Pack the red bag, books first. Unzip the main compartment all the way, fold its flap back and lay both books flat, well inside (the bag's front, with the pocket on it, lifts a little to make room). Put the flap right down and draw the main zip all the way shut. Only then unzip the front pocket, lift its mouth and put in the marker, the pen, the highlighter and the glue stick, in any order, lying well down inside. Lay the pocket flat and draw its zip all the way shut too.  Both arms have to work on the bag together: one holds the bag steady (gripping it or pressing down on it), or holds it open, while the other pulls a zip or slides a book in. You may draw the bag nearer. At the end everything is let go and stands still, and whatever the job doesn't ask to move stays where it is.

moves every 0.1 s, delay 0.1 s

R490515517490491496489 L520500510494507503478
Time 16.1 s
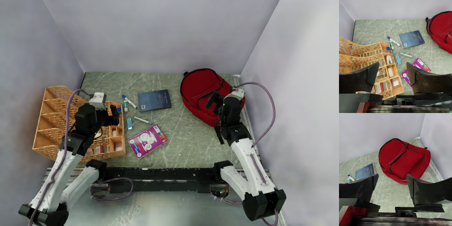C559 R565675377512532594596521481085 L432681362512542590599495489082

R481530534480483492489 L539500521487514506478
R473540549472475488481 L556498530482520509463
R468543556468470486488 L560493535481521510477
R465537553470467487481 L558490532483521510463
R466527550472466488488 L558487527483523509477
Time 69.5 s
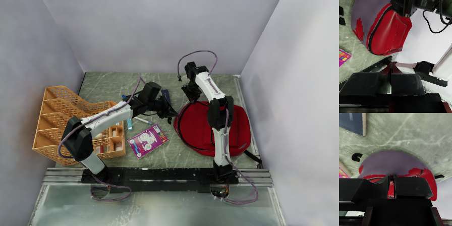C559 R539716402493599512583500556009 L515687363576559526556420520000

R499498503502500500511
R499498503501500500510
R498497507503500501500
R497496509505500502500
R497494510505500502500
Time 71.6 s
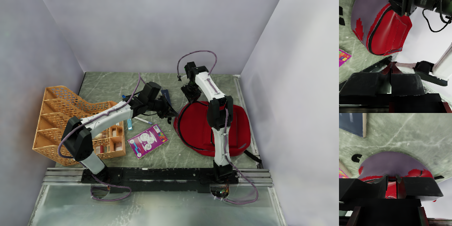C559 R539717403492599512583500556020 L515687363576559526556420520000

R500498499
hold
hold
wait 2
R501498499506500504500
R502496498512500508500
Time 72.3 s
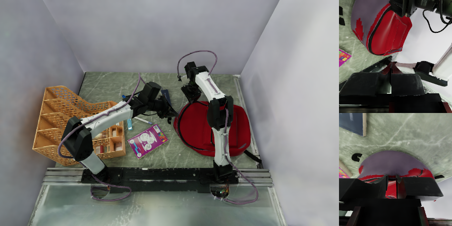C559 R539716403492599512583500556020 L515687363576559526556420520000

R502496497517500511506
R501495502521500514506
R498499511523500515505
R497504512523499515500
R496506513523499515500
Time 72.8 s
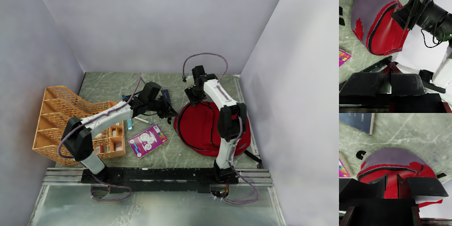C559 R542712397478592533583500555026 L515687363576559526556420520000

R496505513523498515500
R495502514524498516500
R495500515525498516500
R495500515525498516500
R494500514525498516500
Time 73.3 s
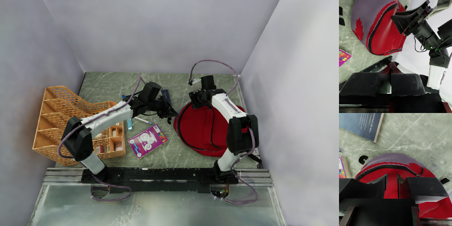C559 R543712395466578552583500555026 L515687363576559526556420520000

R494500515519499512500
R493499515513499509500
R493499515508499506500
R495503510505500504500
R497507506502500503500
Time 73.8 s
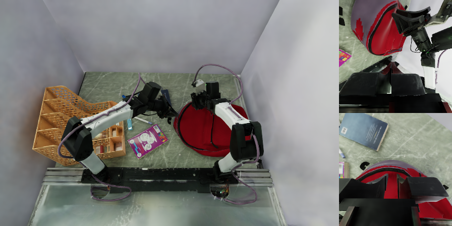C559 R542710399458565563582498557026 L515687363576559526556420520000

R498509504
R499510502
R499509502
R499508501
R500507501
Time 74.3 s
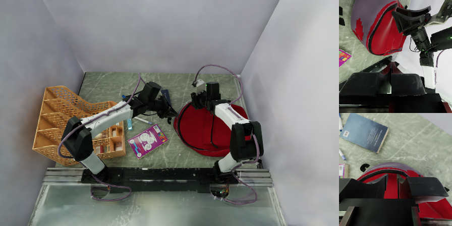C559 R541711399457563564582498557026 L515687363576559526556420520000

R500507500
R500505499
R500502499
hold
hold
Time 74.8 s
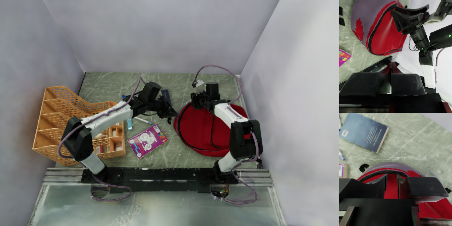C559 R541712400457564564583499556026 L515687363576559526556420520000

R500503499
R500506499
R500507499
R500509500
R500508501
R500506501
R500506501
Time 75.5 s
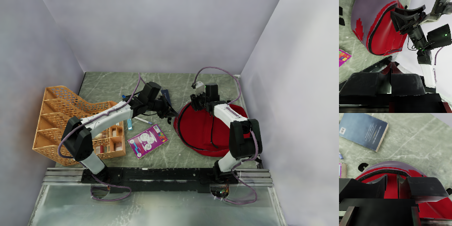C559 R541716399457565563583500557026 L515687363576559526556420520000

R500506502
R500505502
R500503502
R500503501
R500503500
